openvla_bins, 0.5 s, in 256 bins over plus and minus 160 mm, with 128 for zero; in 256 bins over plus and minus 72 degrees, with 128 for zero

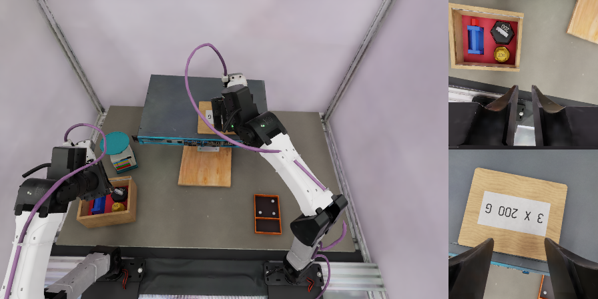R 17 -100 800, -19 -39 90, 98 -15 14, 70. L -352 116 749, -3 -2 100, 96 -29 2, 19. Camera 964, 3 -57 -82

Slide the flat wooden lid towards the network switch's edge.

134 82 165 135 132 139 203 128 128 128 128 128 128 53
